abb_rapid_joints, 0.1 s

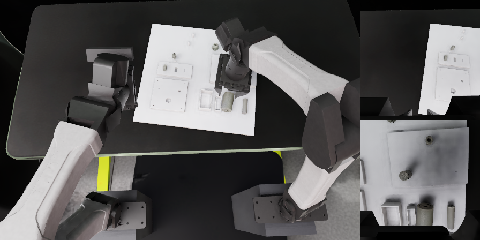R joints 23 109 84 -54 5 34, 331 -102 72, 20 -2 -98, -21 -98 -2, 45. L joints -17 66 53 -34 -12 -11, 295 189 161, 70 1 -71, -1 -100 -2, 25. Camera -8 54 786, 35 -1 -94, -4 -100 0
T_ROB_R: MoveAbsJ [22.7,109.5,83.6,-53.8,5.4,34.3], vmax, fine, tool0;
T_ROB_R: g_MoveTo 44.9;
T_ROB_L: MoveAbsJ [-17.3,66.1,53.1,-33.6,-12.5,-11.4], vmax, fine, tool0;
T_ROB_L: g_MoveTo 25.0;

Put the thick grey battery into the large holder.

T_ROB_R: MoveAbsJ [22.2,110.9,80.3,-51.6,5.3,35.7], vmax, fine, tool0;
T_ROB_R: g_MoveTo 45.7;
T_ROB_L: MoveAbsJ [-17.3,66.1,53.1,-33.6,-12.4,-11.4], vmax, fine, tool0;
T_ROB_L: g_MoveTo 25.2;
